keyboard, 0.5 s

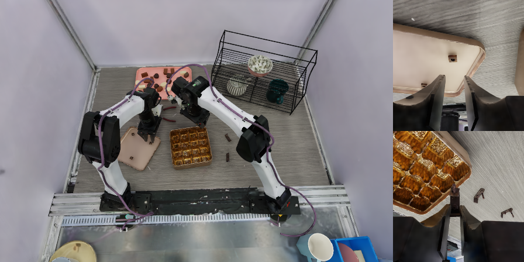R 13 802 439, -1 99 13, 62 -10 78, 14. L -222 892 414, 0 100 -4, 98 0 -21, 27. Camera 939, -1 89 45, 100 1 0

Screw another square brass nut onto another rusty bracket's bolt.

R> a1 f14 w1 k1 l1 x14 L> a1 f9
